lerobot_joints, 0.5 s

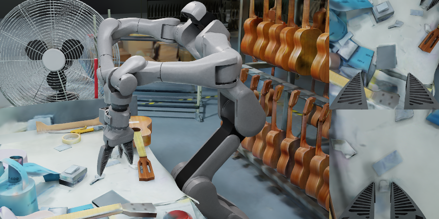R joints 48 -33 -127 -114 99 -56 -14, 365 -121 15, -1 0 -100, 95 -32 0, 43. L joints -37 80 90 -120 -21 58 -69, 464 311 188, 6 -16 -98, -94 -34 0, 118. Base. Camera 733 1521 853, -33 -88 -34, -94 35 0
{"right_j1.pos": 47.6, "right_j2.pos": -32.8, "right_j3.pos": -127.5, "right_j4.pos": -113.6, "right_j5.pos": 99.2, "right_j6.pos": -56.0, "right_j7.pos": -14.2, "right_grip.pos": 36, "left_j1.pos": -37.0, "left_j2.pos": 80.2, "left_j3.pos": 90.3, "left_j4.pos": -120.1, "left_j5.pos": -21.1, "left_j6.pos": 57.5, "left_j7.pos": -68.9, "left_grip.pos": 99, "forward.pos": 0.0, "left.pos": 0.0, "turn_left.pos": 0.0}

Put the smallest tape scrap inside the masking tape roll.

{"right_j1.pos": 47.6, "right_j2.pos": -32.7, "right_j3.pos": -127.5, "right_j4.pos": -113.0, "right_j5.pos": 99.0, "right_j6.pos": -56.0, "right_j7.pos": -13.5, "right_grip.pos": 36, "left_j1.pos": -37.0, "left_j2.pos": 80.2, "left_j3.pos": 90.3, "left_j4.pos": -120.1, "left_j5.pos": -21.1, "left_j6.pos": 57.5, "left_j7.pos": -68.9, "left_grip.pos": 99, "forward.pos": 0.0, "left.pos": 0.0, "turn_left.pos": 0.0}
